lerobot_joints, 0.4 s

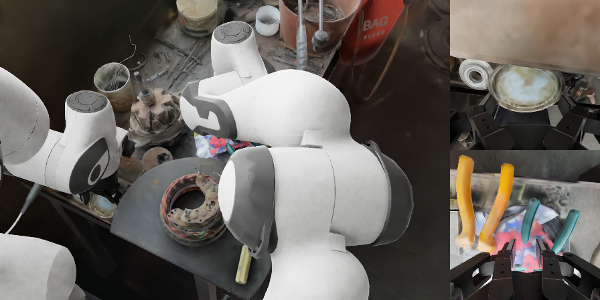R joints 7 32 23 -111 -23 136 86, 535 66 72, 0 -7 -100, -100 -7 1, 28. L joints 19 -9 -16 -174 -5 153 -45, 240 255 43, -22 -1 -98, 14 -99 -2, 81. Camera -29 -182 1102, 43 22 -88, 45 -89 0
{"right_j1.pos": 7.1, "right_j2.pos": 31.7, "right_j3.pos": 23.4, "right_j4.pos": -110.8, "right_j5.pos": -22.8, "right_j6.pos": 135.9, "right_j7.pos": 86.2, "right_grip.pos": 32, "left_j1.pos": 19.2, "left_j2.pos": -8.7, "left_j3.pos": -16.1, "left_j4.pos": -174.2, "left_j5.pos": -4.8, "left_j6.pos": 153.4, "left_j7.pos": -44.9, "left_grip.pos": 95}

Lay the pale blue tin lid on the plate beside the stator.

{"right_j1.pos": 7.1, "right_j2.pos": 31.7, "right_j3.pos": 23.4, "right_j4.pos": -110.8, "right_j5.pos": -22.8, "right_j6.pos": 135.9, "right_j7.pos": 86.2, "right_grip.pos": 32, "left_j1.pos": 18.2, "left_j2.pos": -12.0, "left_j3.pos": -16.0, "left_j4.pos": -174.3, "left_j5.pos": -6.6, "left_j6.pos": 149.9, "left_j7.pos": -44.3, "left_grip.pos": 83}
